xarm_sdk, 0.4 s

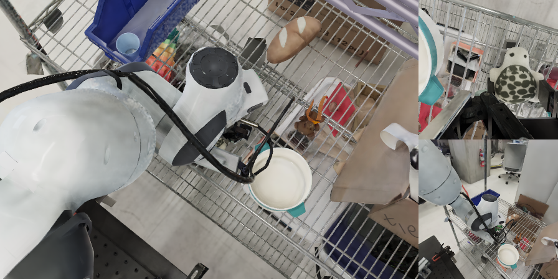R 592 31 51, 2 -1 -100, -33 94 -1, 52. Camera 352 -157 1075, 21 18 -96, 65 -76 0
arm.set_servo_cartesian([592.0, 30.9, 51.1, -179.4, 0.9, -160.5])
arm.set_gripper_position(504)

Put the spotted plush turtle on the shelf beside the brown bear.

arm.set_servo_cartesian([646.9, 4.5, 78.7, -178.2, 2.4, -198.4])
arm.set_gripper_position(113)
